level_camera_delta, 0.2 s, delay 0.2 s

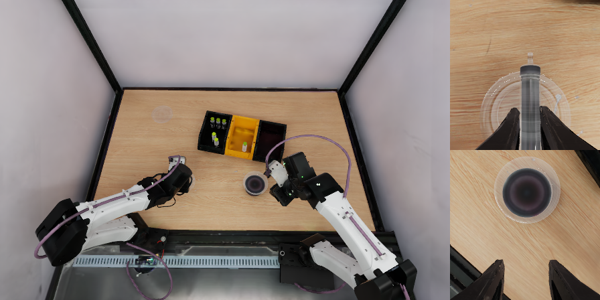R 180 810 301, -27 91 30, 73 -1 68, 36. L -169 900 387, 10 77 63, 99 -3 -12, 15. Camera 968, 0 87 49, 100 0 0

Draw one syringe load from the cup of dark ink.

R500500500500500500501 L498434495476490497485
